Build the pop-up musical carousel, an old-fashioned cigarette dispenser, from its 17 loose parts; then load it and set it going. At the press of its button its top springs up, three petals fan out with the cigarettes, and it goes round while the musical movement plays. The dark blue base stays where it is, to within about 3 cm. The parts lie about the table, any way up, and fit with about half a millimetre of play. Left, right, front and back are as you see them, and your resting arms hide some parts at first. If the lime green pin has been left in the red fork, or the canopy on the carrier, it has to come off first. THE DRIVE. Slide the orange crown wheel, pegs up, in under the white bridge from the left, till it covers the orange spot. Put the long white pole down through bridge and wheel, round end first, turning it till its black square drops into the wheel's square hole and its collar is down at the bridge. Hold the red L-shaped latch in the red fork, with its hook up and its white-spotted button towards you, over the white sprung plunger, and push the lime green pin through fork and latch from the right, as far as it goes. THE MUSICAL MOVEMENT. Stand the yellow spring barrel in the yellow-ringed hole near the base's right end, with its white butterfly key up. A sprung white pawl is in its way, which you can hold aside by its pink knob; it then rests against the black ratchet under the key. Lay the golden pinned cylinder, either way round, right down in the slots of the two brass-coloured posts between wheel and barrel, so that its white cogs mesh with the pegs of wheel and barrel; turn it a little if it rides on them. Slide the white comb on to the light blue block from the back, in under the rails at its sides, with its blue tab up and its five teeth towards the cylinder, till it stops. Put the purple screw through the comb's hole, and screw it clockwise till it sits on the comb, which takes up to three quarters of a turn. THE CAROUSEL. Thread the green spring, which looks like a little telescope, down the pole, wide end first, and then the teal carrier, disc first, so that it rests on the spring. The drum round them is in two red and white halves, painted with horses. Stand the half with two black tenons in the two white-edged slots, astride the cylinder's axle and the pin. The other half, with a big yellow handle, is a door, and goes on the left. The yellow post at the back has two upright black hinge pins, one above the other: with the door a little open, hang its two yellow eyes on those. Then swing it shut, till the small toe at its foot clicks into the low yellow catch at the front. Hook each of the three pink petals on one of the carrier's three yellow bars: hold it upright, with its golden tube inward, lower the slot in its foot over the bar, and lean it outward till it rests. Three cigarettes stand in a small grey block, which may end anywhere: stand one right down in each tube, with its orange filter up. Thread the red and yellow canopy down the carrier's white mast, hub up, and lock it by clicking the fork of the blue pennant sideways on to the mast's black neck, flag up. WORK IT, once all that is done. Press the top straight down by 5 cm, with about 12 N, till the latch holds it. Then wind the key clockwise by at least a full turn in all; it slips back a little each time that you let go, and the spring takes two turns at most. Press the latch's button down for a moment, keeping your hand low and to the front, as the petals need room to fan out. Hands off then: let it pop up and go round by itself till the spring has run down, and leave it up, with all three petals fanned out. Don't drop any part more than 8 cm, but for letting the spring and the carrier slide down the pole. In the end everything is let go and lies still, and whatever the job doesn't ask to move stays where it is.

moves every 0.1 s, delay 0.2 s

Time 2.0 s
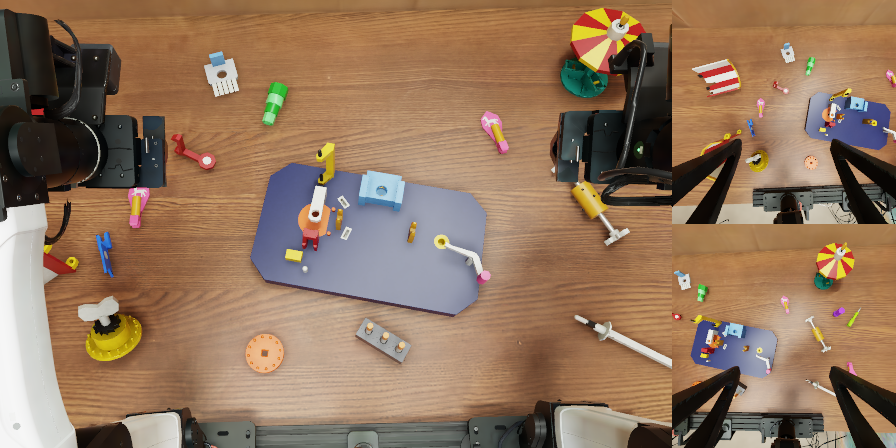C571 R572638319501589545600498502092 L446636318503589546600500493092

R500490502504499499500 L495493502502498501500
R499495501 L497496501
R499497500 L498498501
R499497500
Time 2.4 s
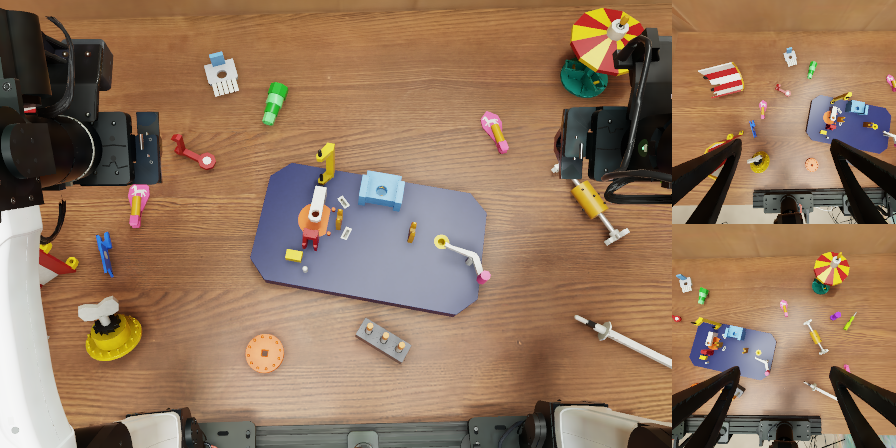C571 R573635319502588547600497502092 L444633318501587549600502495092

R500498500
R500498500
R500498500
R500498500
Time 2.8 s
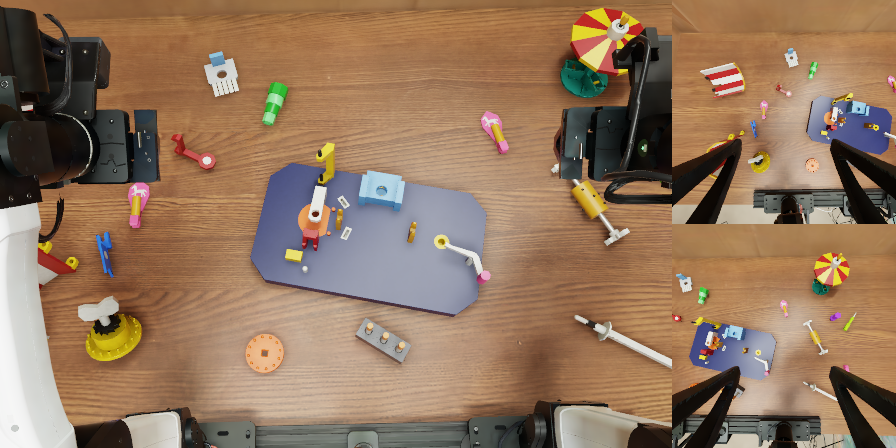C571 R573635319502588547600497503092 L444634318501588548600502495092

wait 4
L505510494497499499500
L510520489494498499500
L515532482490496498500
L518536479488495497500
L516531480490494498500
L515532479490493498500
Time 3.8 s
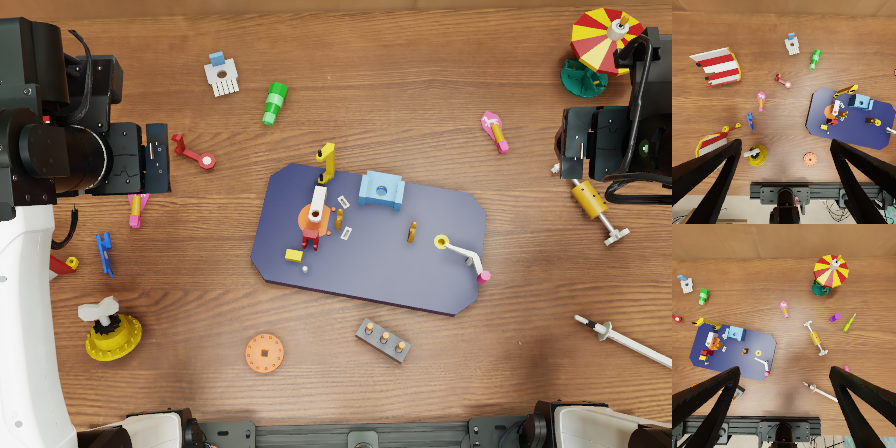C571 R573635319502588548600497503092 L447642314501592539600499498092

L516534477490493498500
L516535477490493498500
L517535478489493497500
L517536478489493497500
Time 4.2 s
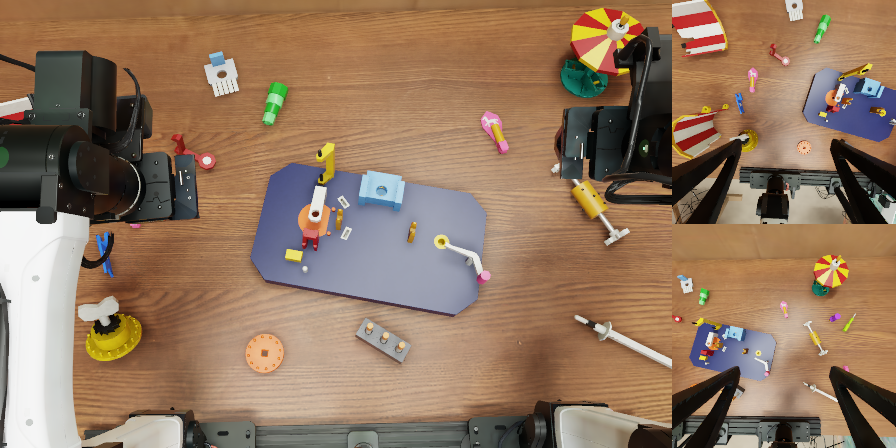C571 R573635319502588548600497503092 L451653308501597526600498504092

L517537478489493497500
L518537477489493497500
L519537476489493497500
L519536476489493496500
